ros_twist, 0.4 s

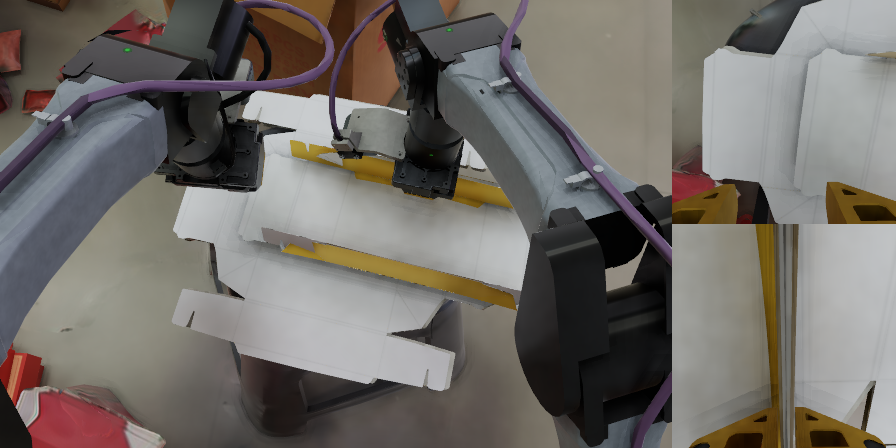R 425 -61 35, -1 0 -100, 99 -15 -1, 3. L 385 155 106, 22 0 -97, -1 -100 0, 35. Camera 118 7 700, 34 4 -94, 10 -99 0

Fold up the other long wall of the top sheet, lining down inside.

right_twist: {linear: {x: -0.001, y: -0.001, z: -0.001}, angular: {x: 0.00, y: 0.00, z: 0.00}}
right_gripper: {position: 0.000}
left_twist: {linear: {x: 0.000, y: 0.000, z: 0.000}, angular: {x: 0.00, y: 0.00, z: 0.00}}
left_gripper: {position: 0.036}
